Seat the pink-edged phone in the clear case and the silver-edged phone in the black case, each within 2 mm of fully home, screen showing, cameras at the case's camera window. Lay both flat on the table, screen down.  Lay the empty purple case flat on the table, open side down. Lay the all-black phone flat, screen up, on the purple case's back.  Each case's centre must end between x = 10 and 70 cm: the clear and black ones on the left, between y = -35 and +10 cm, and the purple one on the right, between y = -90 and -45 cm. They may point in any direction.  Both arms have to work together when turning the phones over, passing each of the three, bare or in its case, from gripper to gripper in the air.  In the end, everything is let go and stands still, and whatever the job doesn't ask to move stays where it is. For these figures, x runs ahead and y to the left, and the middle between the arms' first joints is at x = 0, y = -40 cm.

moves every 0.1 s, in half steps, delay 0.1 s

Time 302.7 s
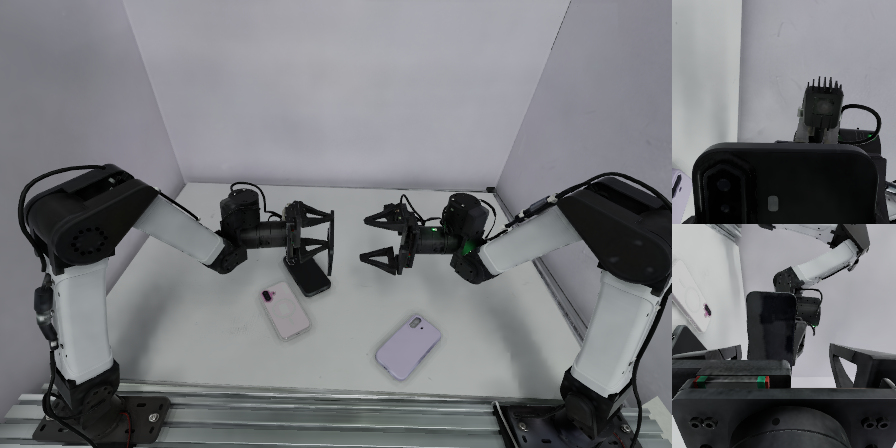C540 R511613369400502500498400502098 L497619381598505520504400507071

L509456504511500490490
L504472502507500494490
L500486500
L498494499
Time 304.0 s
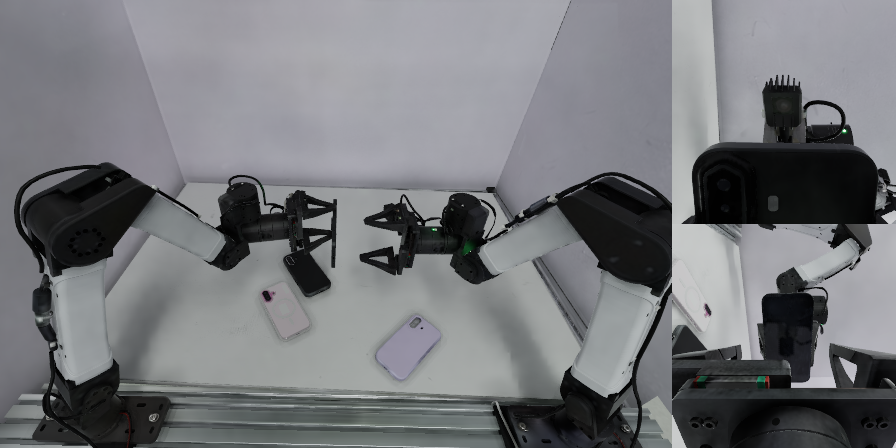C540 R511613369400502500498400502098 L498612381598498520498400500071

L500506500
L500506500
L500506500
L500504500
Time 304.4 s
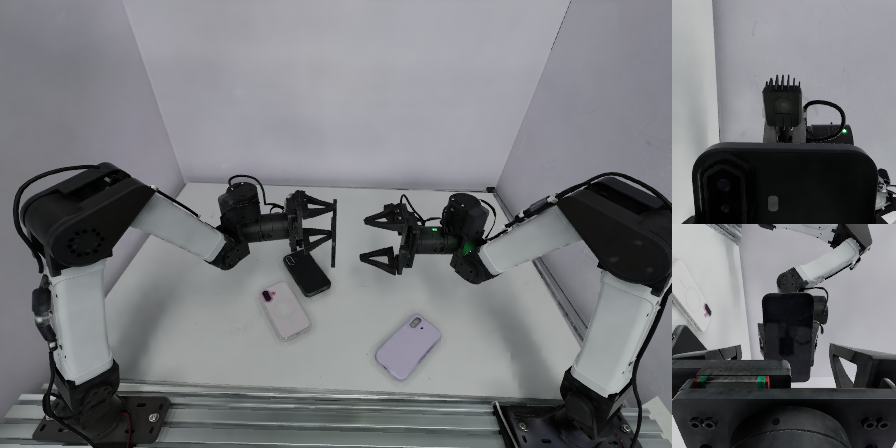C540 R511613369400502500498400502098 L498612381598498520498400501071

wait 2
R484498497
R466496494
R448494490
R439494491
R441502494
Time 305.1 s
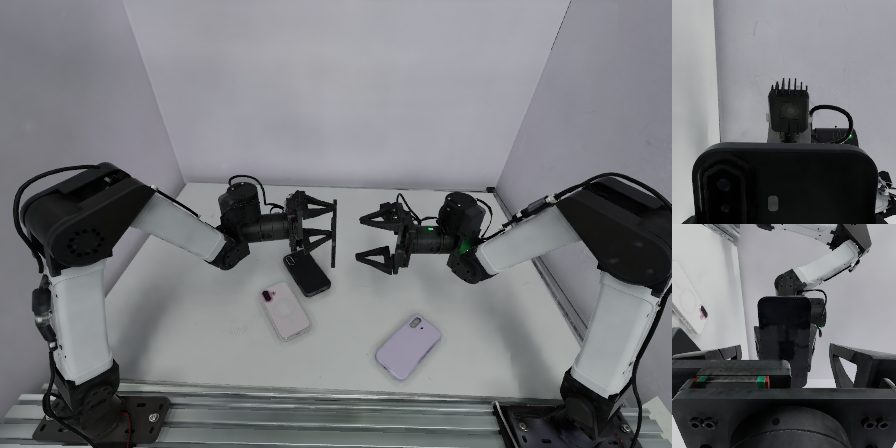C540 R508611367400501499499400501098 L498612381598499520498400501071

R455512502
R464516508495504498500
R468514508496504498500
R469510506
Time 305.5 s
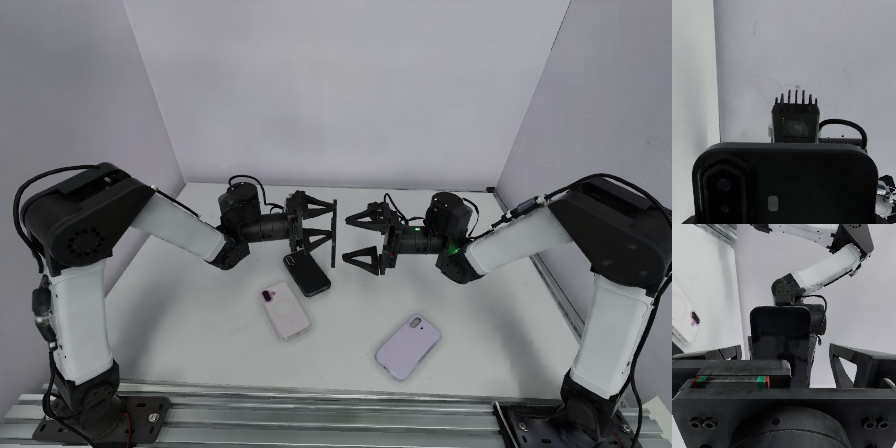C540 R502611366400501499499400500098 L498612381598499520498400501071

R470510504
R471508502
R472510505
R472512503
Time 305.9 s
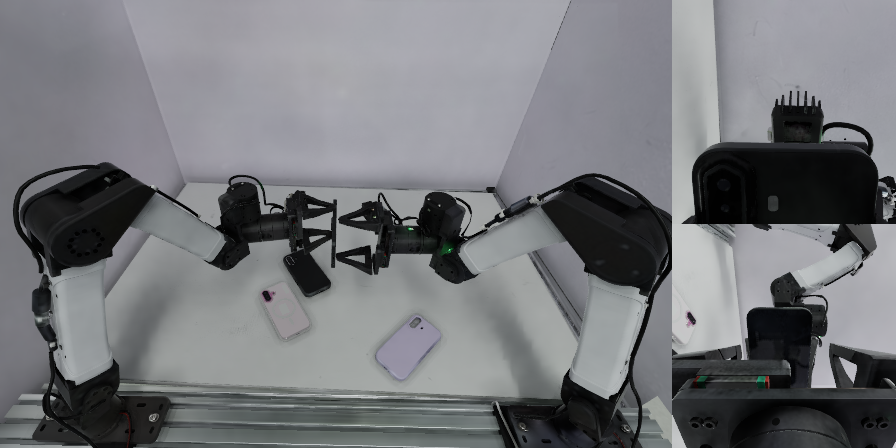C540 R498610366400500499500400500098 L498612381598499520498400501071

R477512503
R483512504
R488512503
R489510504
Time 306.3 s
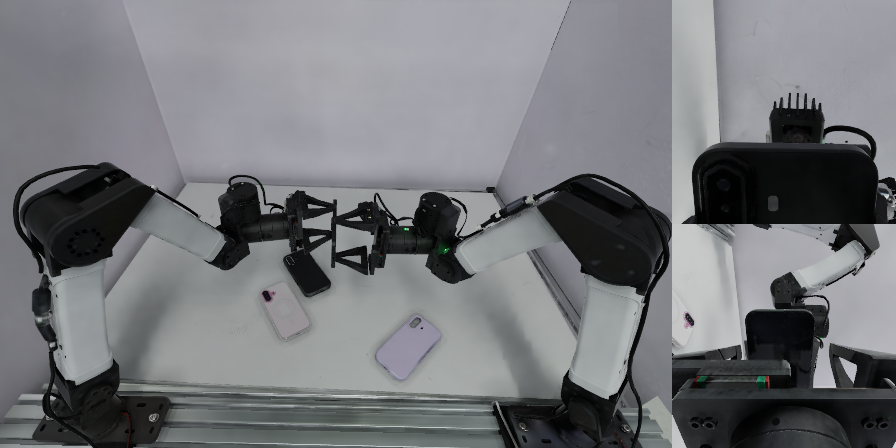C540 R497611366400501500499400500098 L498612381598499520498400501071

R489510504
R489510504496502498460
R490510502496500498460
R494508499496500498465
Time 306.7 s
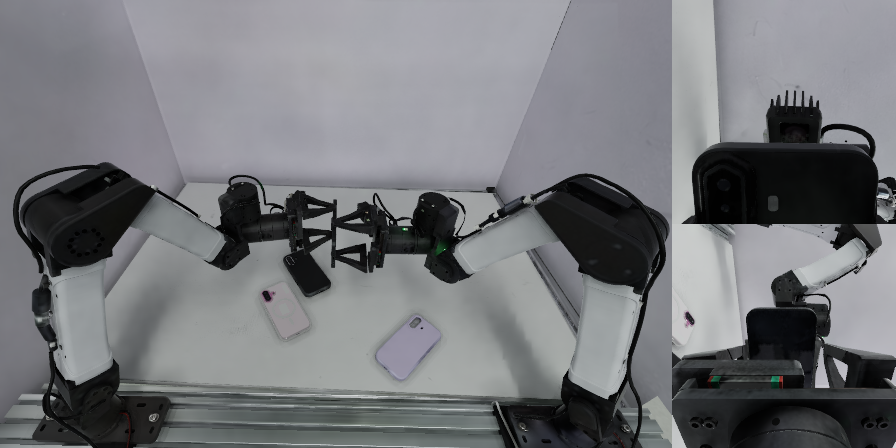C540 R496611367400501500499400501078 L498612381598499520498400501071

R496502498498500499480
R496502498498500499480
R496502498498500499480
R496502498
R496502498
R496502498
R496502498
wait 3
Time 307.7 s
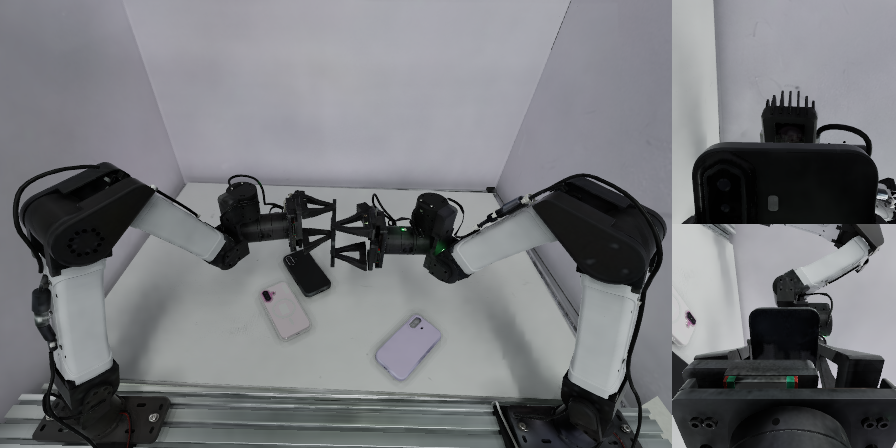C540 R496612367400501501499400501071 L498612381598499520498400501071

hold
hold
hold
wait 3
L501502498500500500529
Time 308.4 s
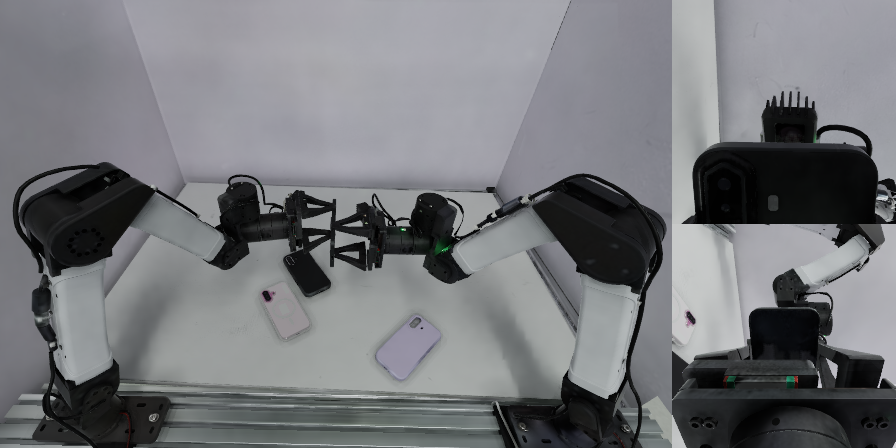C540 R495612367400501501499400501071 L498612381598499520498400502071

L501502498500500500529
L501502498500500500525
R510484507507500505490 L495504507
R513480510507502505490 L492502508
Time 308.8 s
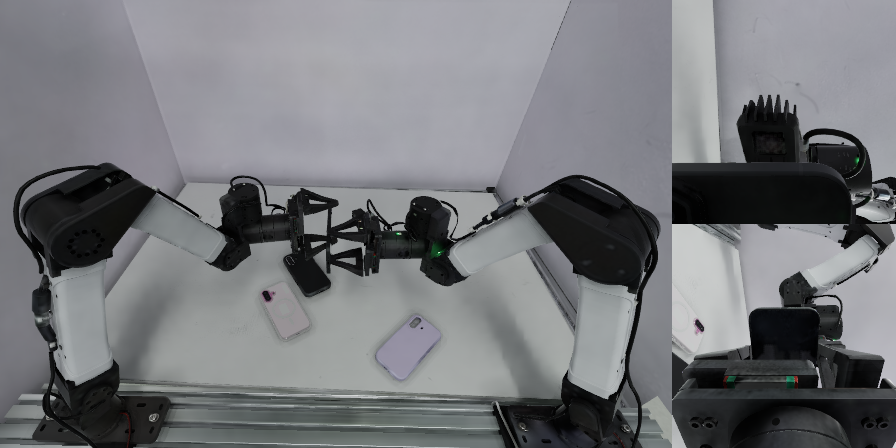C540 R494615366400504499496400505071 L499612380598499519498400501099

R510480507507500505490 L494502508
R510482507507502505490 L495502507
R510482507507502505490 L481502503
R508482506507502505490 L466502503
R507484503507502505490 L436502501
R504484500507500505490 L415498495
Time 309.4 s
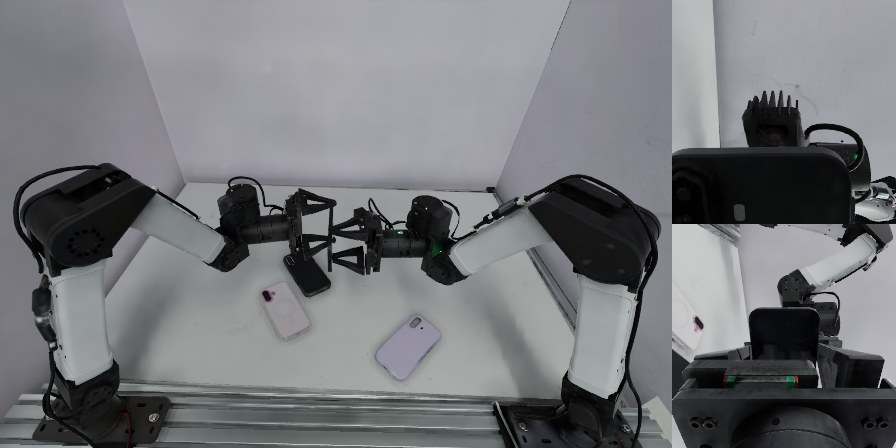C540 R494614367400504500496400505071 L497613381598499521498400501099

R501486494505498504490 L430488491
R507494490502502496490 L432482481503506497500
R511502485498504490490 L432486470501510498500
R513508486497504488490 L433494469498510499500
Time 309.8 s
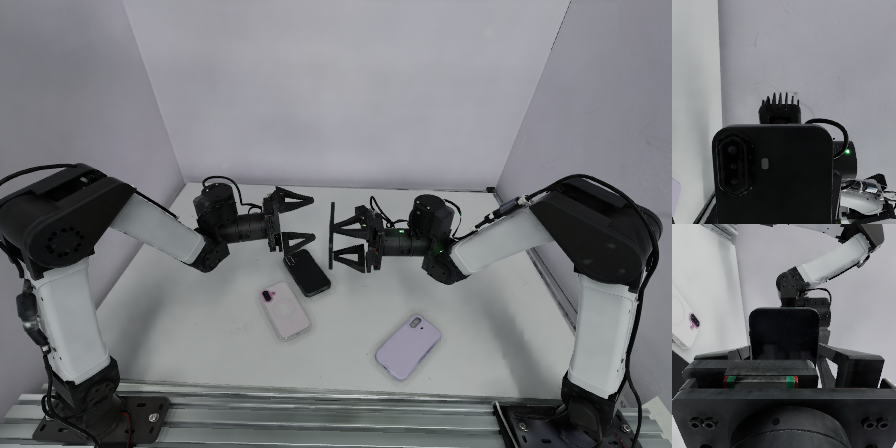C540 R495613367400503501498400503071 L485612381597498523498400501099

R519526482492510474490 L436492472497508501500
R525548478485514460490 L445488471500508500500
R533568471477520448490 L464496471497508501500
R537572466475522443490 L478502480497508501500
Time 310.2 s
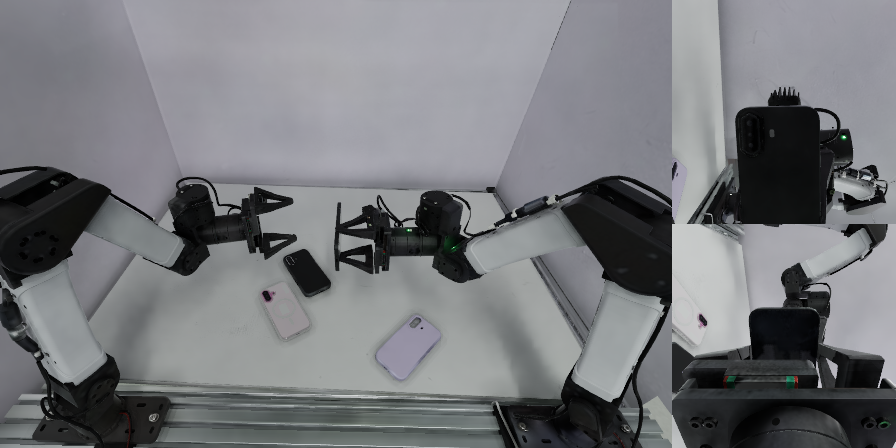C540 R499612364401510504490401505071 L476610379597497523497400500099

R538584462474522440490 L493504486495508502500
R540596459471522437490 L497508488495506502500
R544604458470522434490 L496508489495504502500
R549604458470522434490 L495508491495504502500
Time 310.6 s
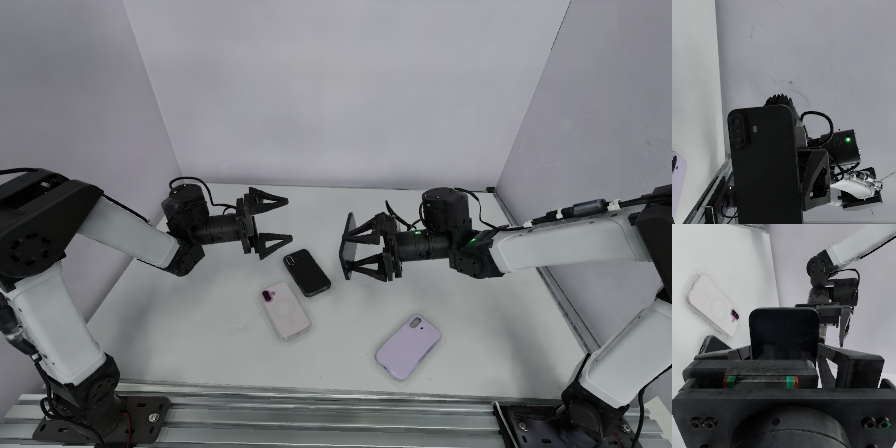C540 R504617360407534514468407517071 L474610377598497521497400499099

R552598457470522434490 L496508494495504502500
R553588458472522435490 L497504497
R553578458473520436490 L497504497
R553568460474522439490
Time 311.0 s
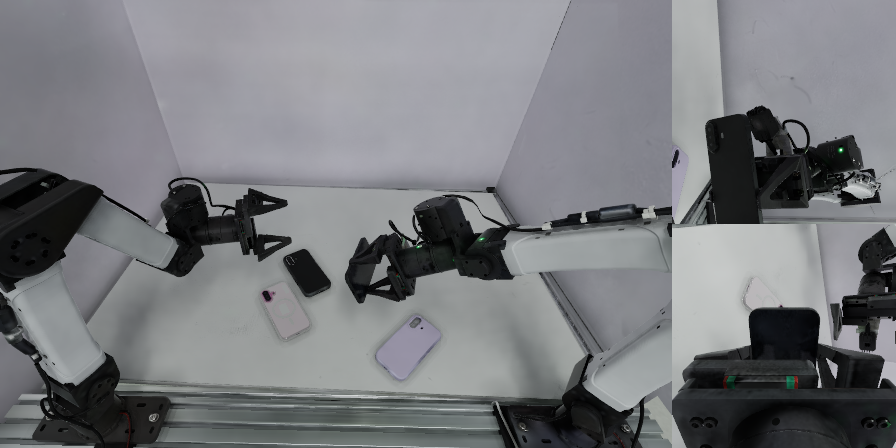C540 R511629354421559516447421532071 L474610377598497519497400500099

R554562460474522439490
R557562459474524439490
R560562458473524438490
R563566456473526438490
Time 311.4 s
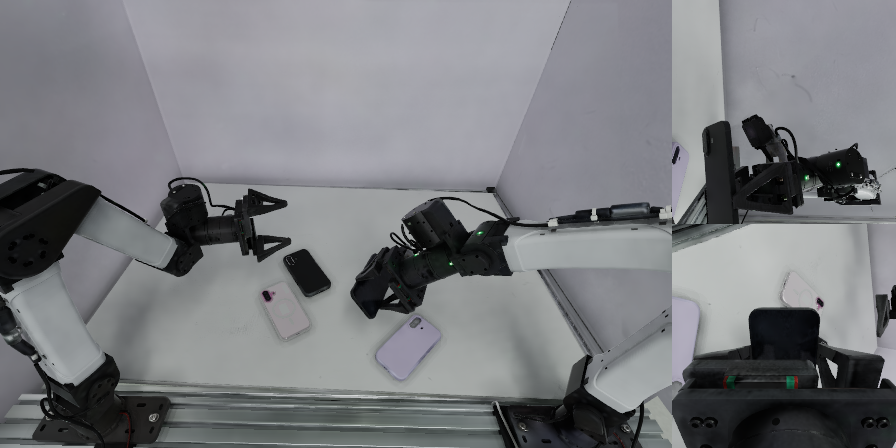C540 R516634350436575517436435542071 L474610376598498519498400501099

R566570455472526435490
R569578452469526432490
R574582451468526429490
R576578450470526430490
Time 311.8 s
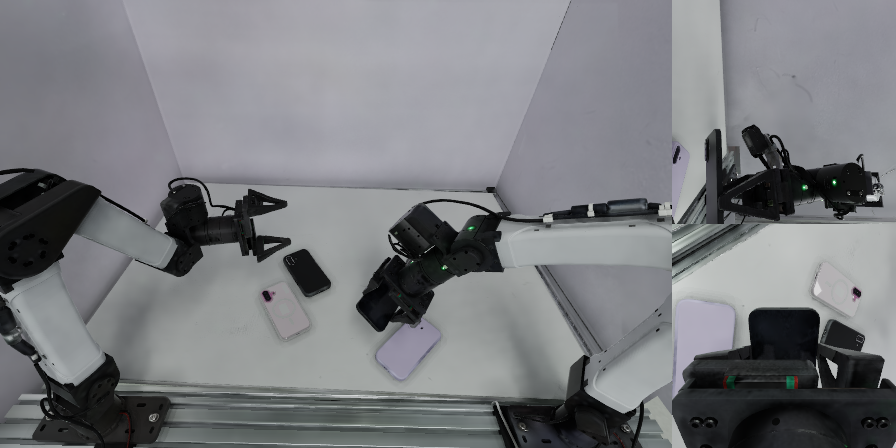C540 R521639346454588514429454554071 L474611376598498519498400501099

R580574448470526428490
R582570447470524428490
R579570449475522432490
R576568455476518439490
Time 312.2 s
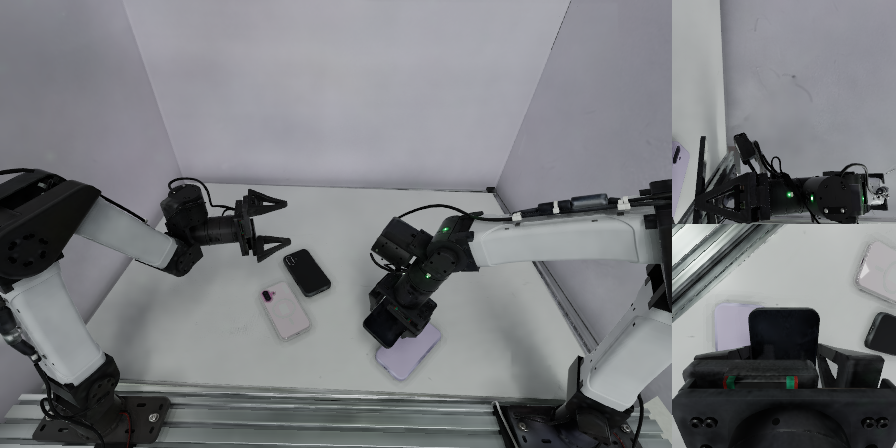C540 R526647341476597507427478565071 L474611376598498519498400501099

R569554462483514449490
R557548470487510459490
R548542475490506467490
R543544477493504471490
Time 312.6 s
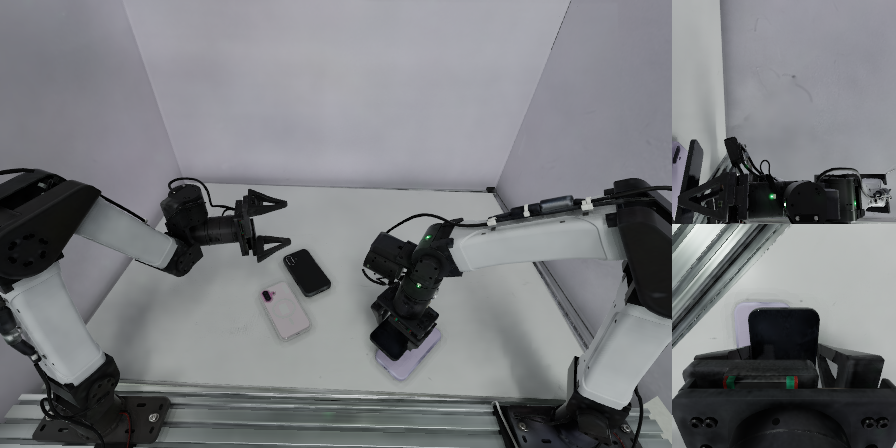C540 R530653338489599502429490570071 L474611376598498519498400501099

R543546477493502471490
R545548478492502473490
R546548474490500472490
R548548475492500473490
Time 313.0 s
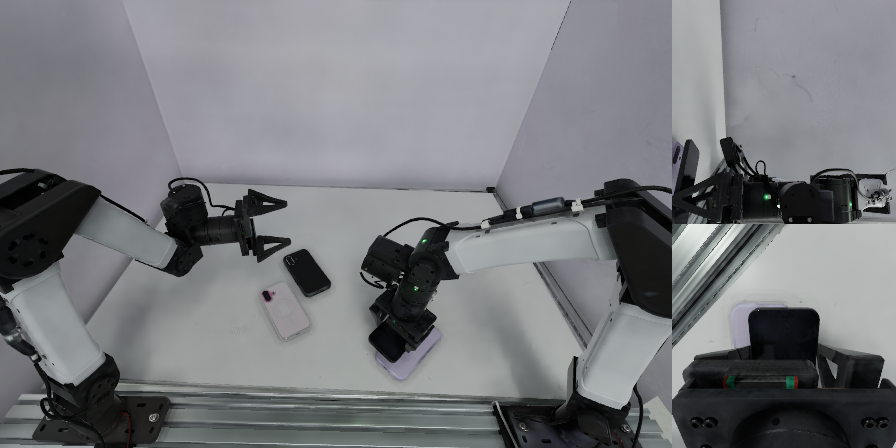C540 R530655338489599503430491571071 L474611376598498519498400501099

R546550474492500473490
R546546474492500473490
R545540476490500472490
R545534476492500473490
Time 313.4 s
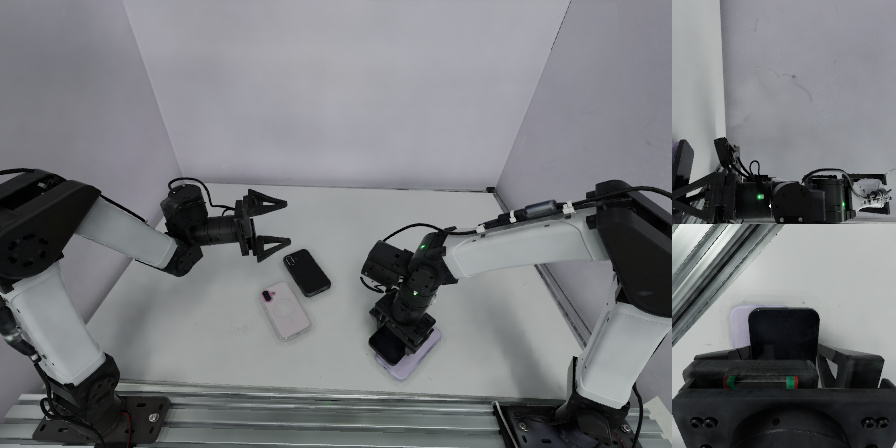C540 R530657338489599503430491571071 L474611376598498519498400501099

R545530476492500473490
R545530476492500473490
R548530475490500472490
R548526475492500473490
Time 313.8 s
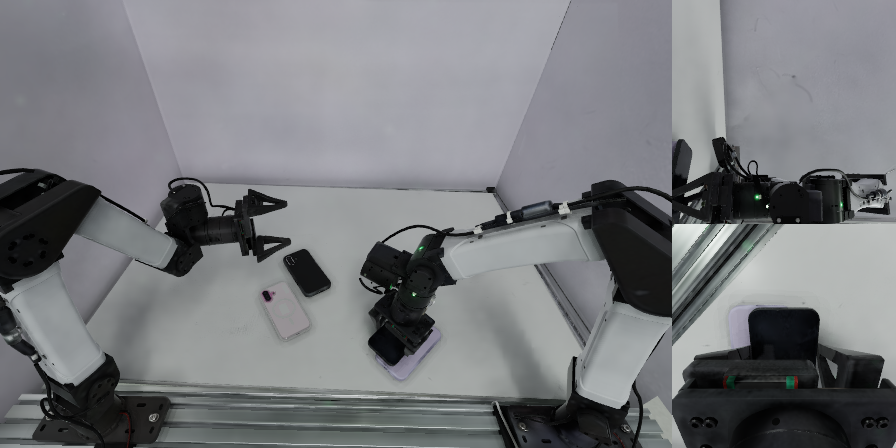C540 R530659338490600503430491571071 L474611376598498519498400501099

R542518479493500477490
R533506484494502484490
R528504486495502487490
R517502492497502492490
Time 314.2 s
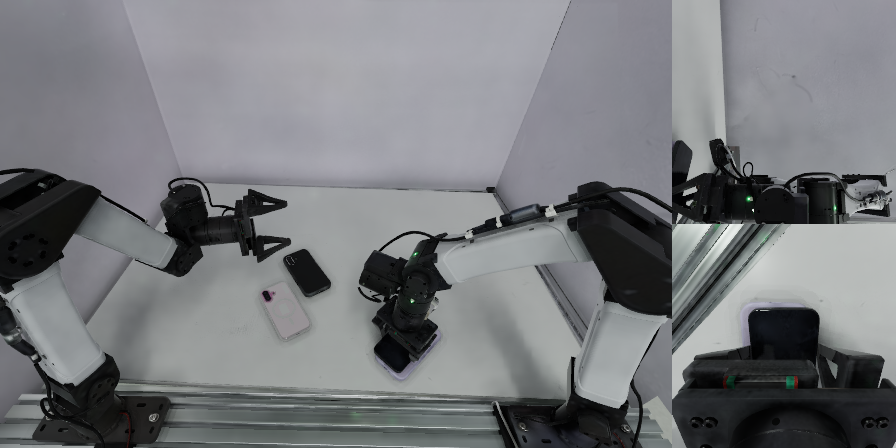C540 R534661336499600501429499571071 L474611376598498519498400501099

R508500497
hold
hold
R496500500
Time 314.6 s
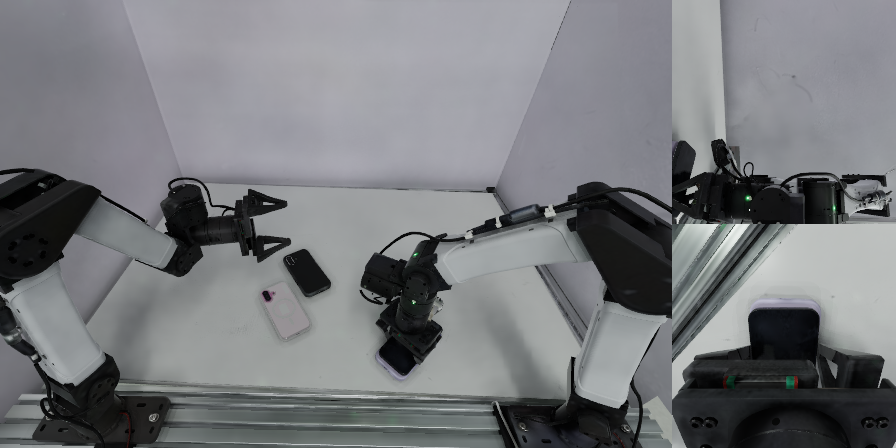C540 R536661335502600500430502571071 L474611376598498519498400501099

R496500500
R496500500
hold
R496500500
R496500500
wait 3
R497502503
R497506501
R499508502
R500510500
R500510500
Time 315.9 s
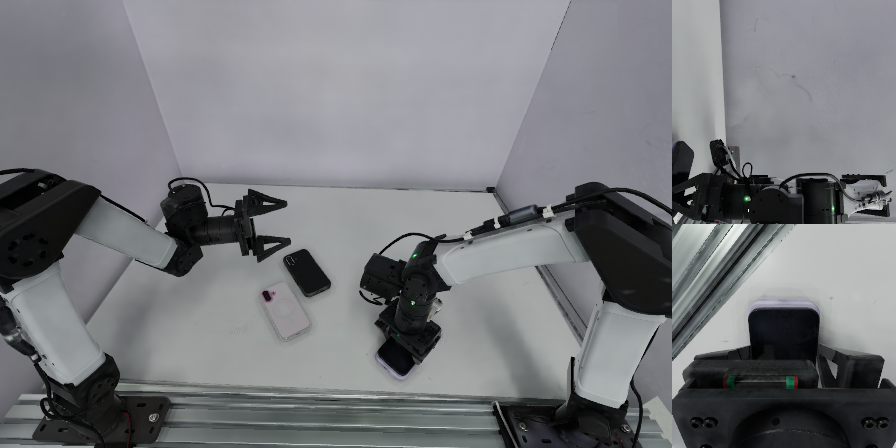C540 R536662336501600500430501571071 L474611376598498519498400501099

R503512499
R503512499498500499524
R503512499498500499524
R503510499498500499521
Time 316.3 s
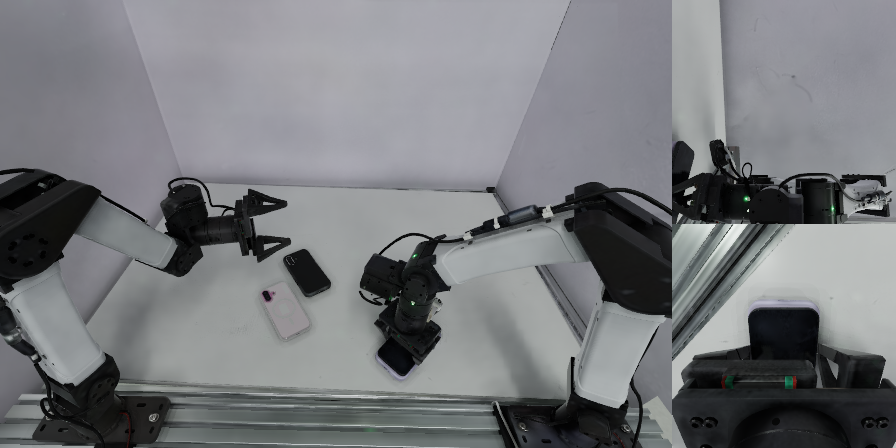C540 R536662336501600500430501571083 L474611376598498519498400501099

R503506497
R503504497
R503504497
hold
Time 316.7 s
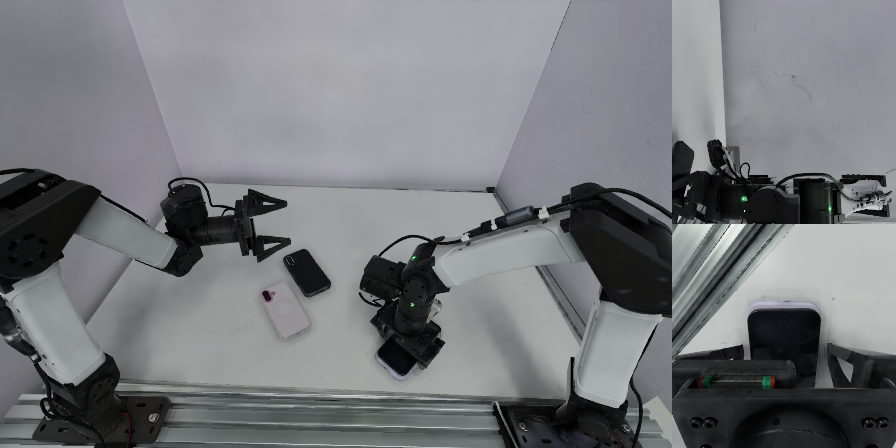C540 R536663335502600500430501571093 L474611376598498519498400501099

hold
R501490498
R501478498
R501456498
R498434499
R495410502
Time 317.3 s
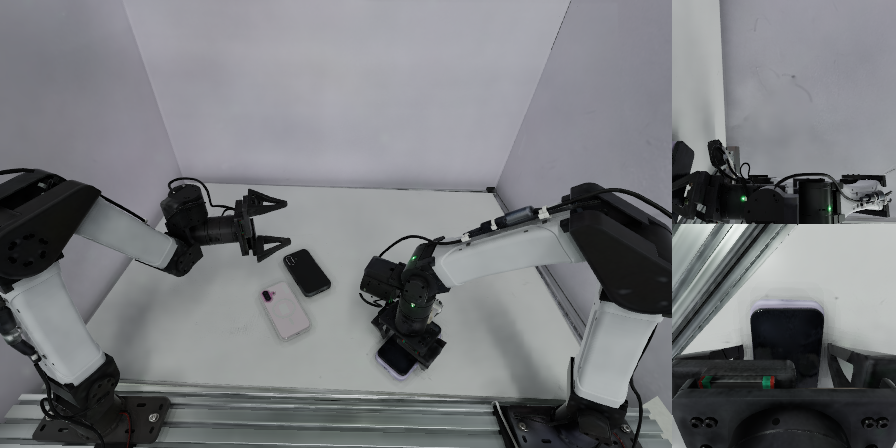C540 R536663335503600499430503571093 L474611376598498519498400501099

R493394501
R498388499
R504390495
R510404493
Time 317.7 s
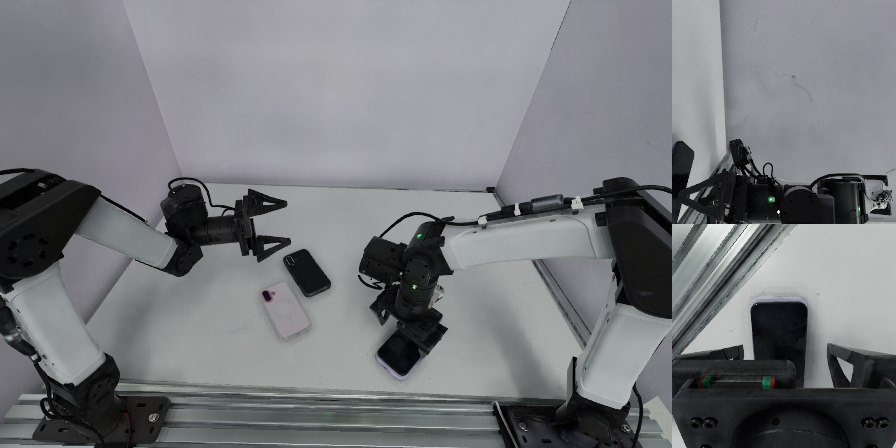C540 R534651336501600500430500571093 L474611376598498519498400501099

R512418492
R513442490
R513458490
R508468492
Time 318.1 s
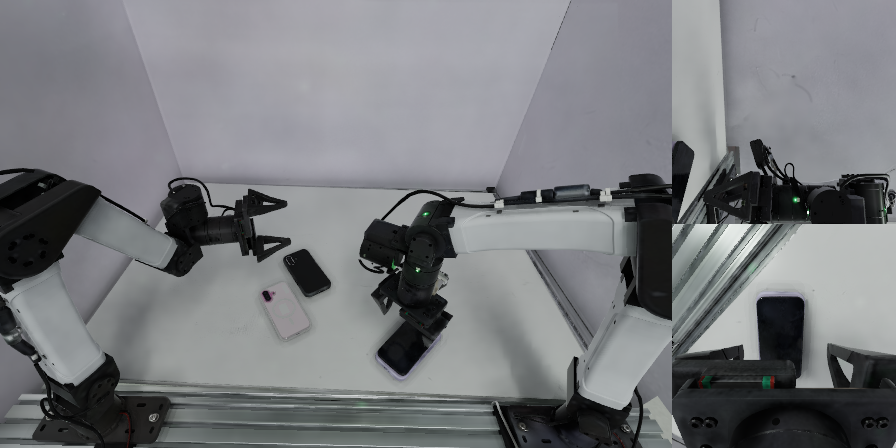C540 R535642336503600499430502571093 L474611376598498519498400501099

R504470495
R499470497
R498470499502498505500
R497474501502500505500
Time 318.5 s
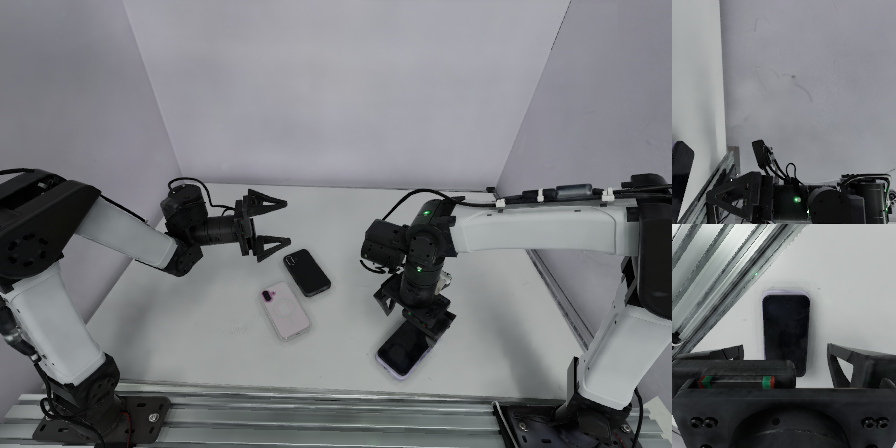C540 R536641336503600499430503571093 L474611376598498519498400501099

R498484499
R501496498
hold
hold
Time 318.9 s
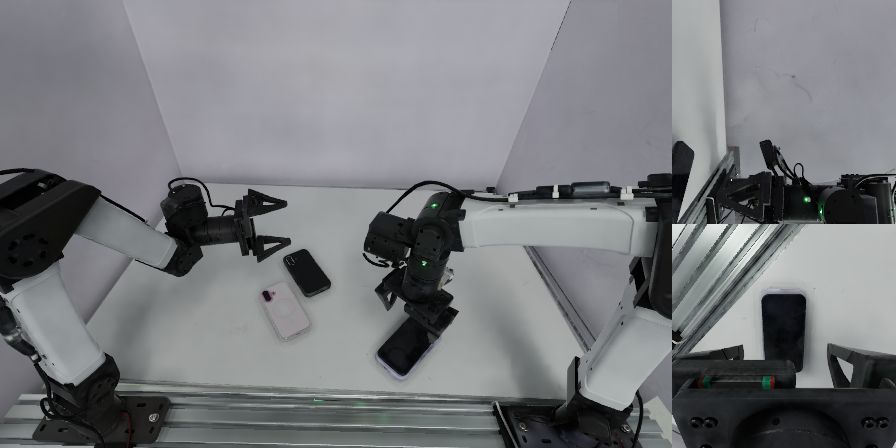C540 R536638336501600500430501571093 L474611376598498519498400501099

hold
hold
hold
hold
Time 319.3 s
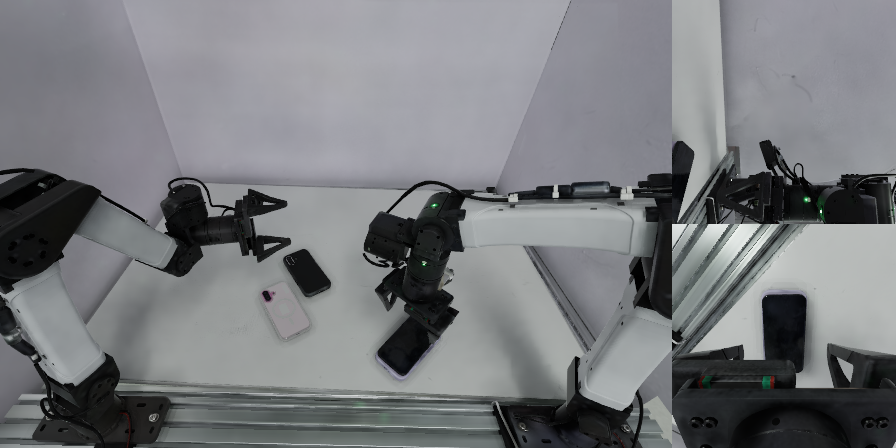C540 R536638336501600499430501571093 L474611376598498519498400501099

hold
hold
hold
hold
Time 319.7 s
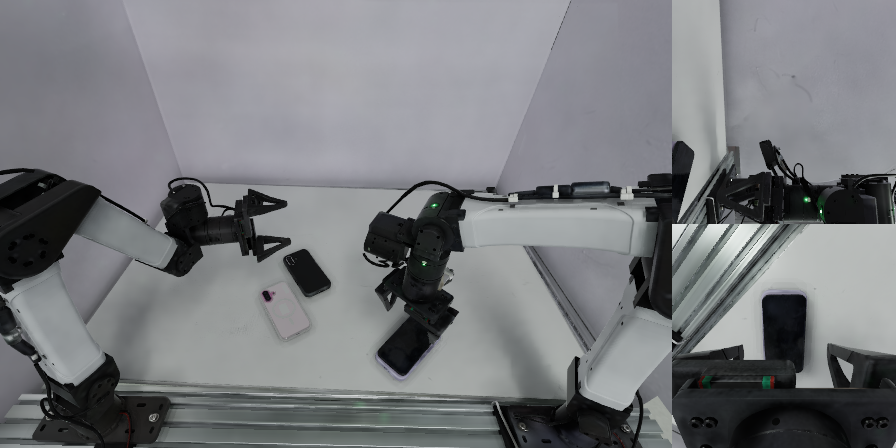C540 R536638336501600499430501571093 L474611376598498519498400501099

hold
hold
hold
hold
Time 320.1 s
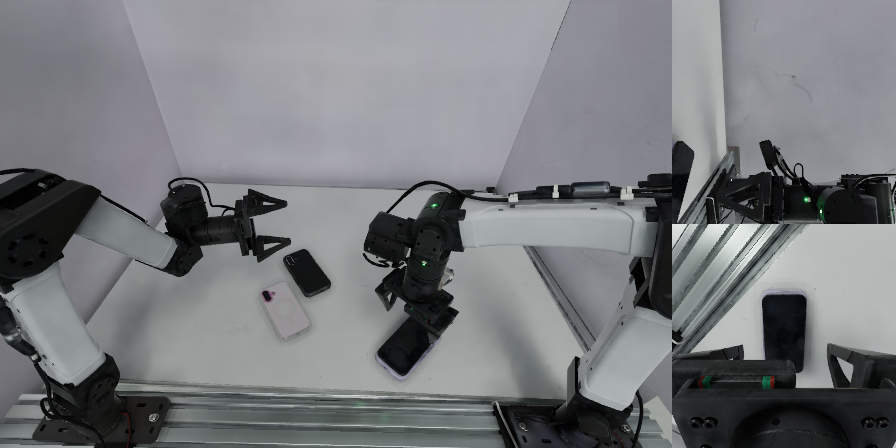C540 R536638336501600499430501571093 L474611376598498519498400501099

done
